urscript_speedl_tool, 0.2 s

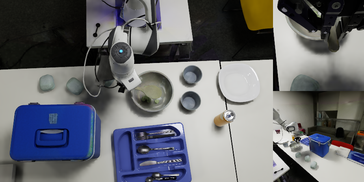R -65 1076 345, -3 100 -1, -16 -1 -99, 19. Camera 1248, -1 96 28, 100 1 0

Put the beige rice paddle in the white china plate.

speedl(in_tool([0.002, 0.001, 0.006, -0.02, -0.02, 0.02]), a=5)
rq_move(254)
